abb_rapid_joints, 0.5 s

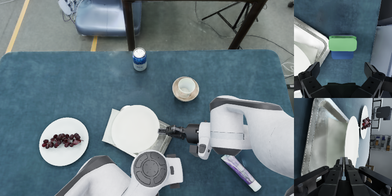R joints -24 26 21 -141 84 125 62, 442 -82 68, 14 89 -44, 7 44 90, 2. L joints -7 -9 -41 -157 -12 150 2, 273 -32 127, -1 0 -100, -99 -10 1, 85. Camera 250 -28 882, 38 2 -92, 2 -100 -1
T_ROB_R: MoveAbsJ [-23.8,26.1,20.8,-140.5,84.2,125.0,62.3], vmax, fine, tool0;
T_ROB_R: g_MoveTo 2.4;
T_ROB_L: MoveAbsJ [-7.4,-9.0,-40.6,-157.1,-12.2,149.5,2.2], vmax, fine, tool0;
T_ROB_L: g_MoveTo 84.9;

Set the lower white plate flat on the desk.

T_ROB_R: MoveAbsJ [-31.8,26.8,12.4,-136.1,66.3,114.4,65.5], vmax, fine, tool0;
T_ROB_R: g_MoveTo 0.0;
T_ROB_L: g_MoveTo 85.0;
